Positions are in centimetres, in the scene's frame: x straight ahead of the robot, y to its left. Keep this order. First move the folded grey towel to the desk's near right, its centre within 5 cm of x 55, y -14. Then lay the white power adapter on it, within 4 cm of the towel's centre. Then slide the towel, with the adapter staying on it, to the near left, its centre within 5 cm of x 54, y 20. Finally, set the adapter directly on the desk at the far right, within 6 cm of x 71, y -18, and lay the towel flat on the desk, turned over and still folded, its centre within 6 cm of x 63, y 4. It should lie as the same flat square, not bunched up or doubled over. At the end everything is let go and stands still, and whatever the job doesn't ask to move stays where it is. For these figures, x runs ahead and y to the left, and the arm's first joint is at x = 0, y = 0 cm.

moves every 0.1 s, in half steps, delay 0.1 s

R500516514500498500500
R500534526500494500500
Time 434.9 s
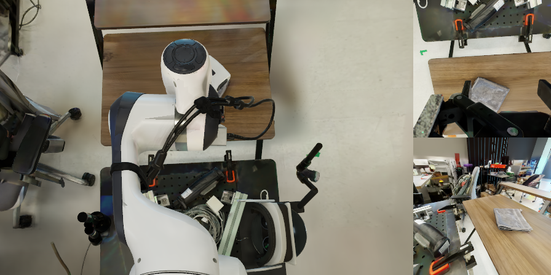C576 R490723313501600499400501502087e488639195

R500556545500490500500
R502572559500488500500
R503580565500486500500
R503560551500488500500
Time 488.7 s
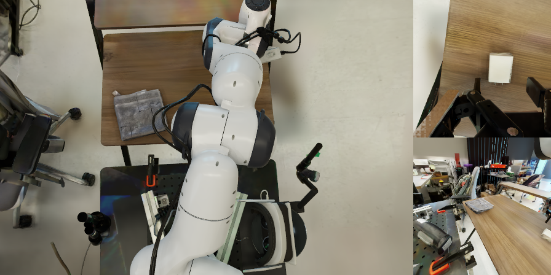C576 R532811398500600500403500474064e507689296

R501502506
R501502504
R501502504
R501502504
R501502504
R503502505
R503502505
R503502505
R503502505
R504502503
R504502503
R502504502
R502504502
hold
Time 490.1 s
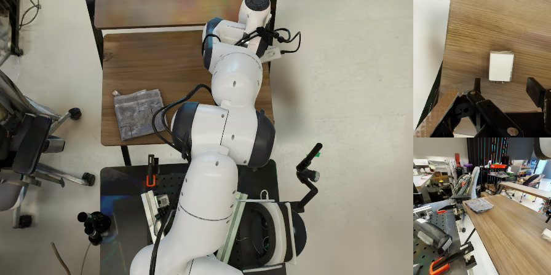C576 R531811399500600500403500474064e506689296

hold
hold
hold
hold
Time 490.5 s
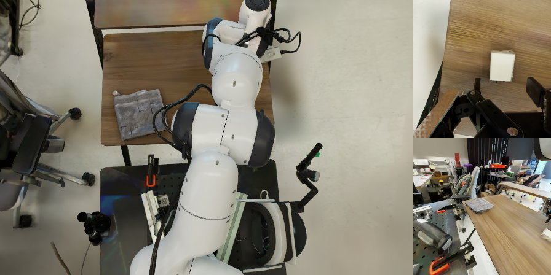C576 R532812399500600500403500474064e506690296

R480496488500500498476
R459494479500500498476
R433492466501500496479
R415486453501500494488
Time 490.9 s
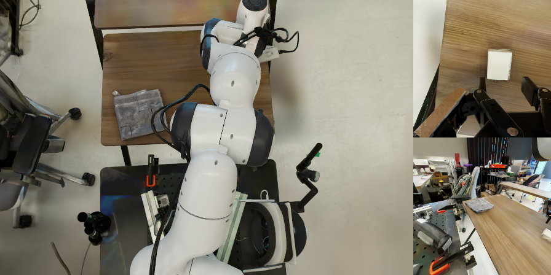C576 R529812399500600501403501474047e505689296

R407478441499500494500
R431474443
R433472440501500496500
R436472436501500496500
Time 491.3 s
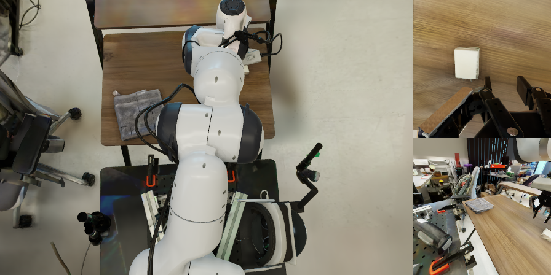C576 R516812396503600501404503474040e499684296

R427474431501500494500
R439476439
R434474438
R432474438503502496500
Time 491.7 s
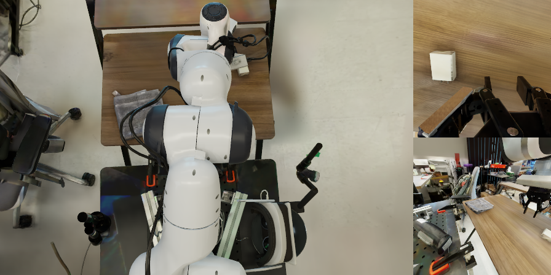C576 R507811392505600501404505474040e494679294

R424474434503502494500
R441476441
R435476438
R434476438501500496500
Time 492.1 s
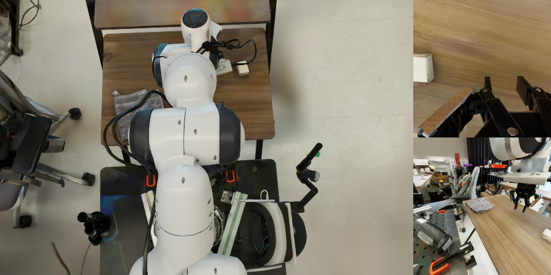C576 R495809387508600502404508474040e488673291

R428474435501500494500
R443476444
R437476441503500496500
R435476440503502496500
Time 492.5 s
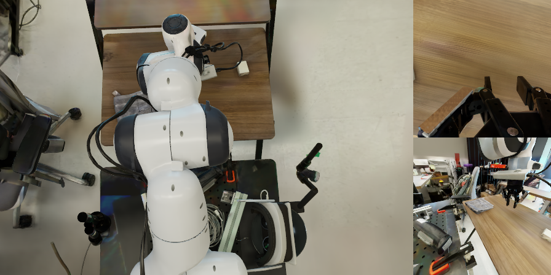C576 R484808382510599502404510474040e482669288

R428478435503502494500
R445480444
R441480443
R439482443503500496500
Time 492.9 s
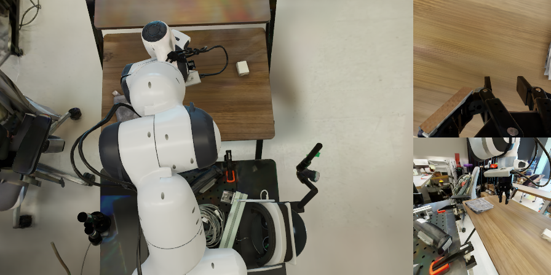C576 R473807377513599503404513474040e476666285

R431482440
R444484446
R441486443501500496500
R441488443
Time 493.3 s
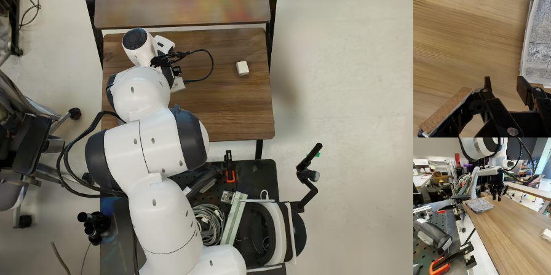C576 R462806372515599503405515474040e471664283

R431490440503502494500
R446490446
R442490446
R440490445501500496500
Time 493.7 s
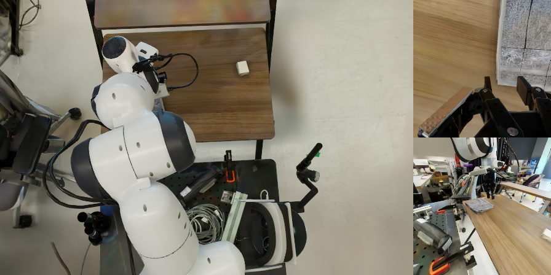C576 R451806367517598504405518474040e466664280

R435490442
R452490449
R448490447501500496500
R447490444499502494500
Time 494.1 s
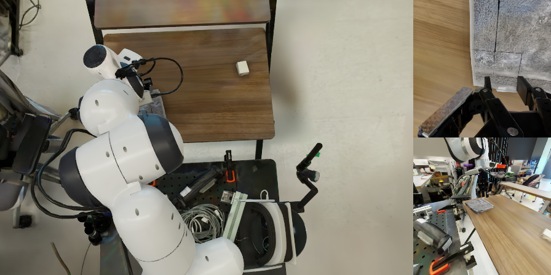C576 R440807362518598506405519474040e460663278

R437492441499502494500
R452492447499502494500
R452492449499500494500
R457492454499500494500
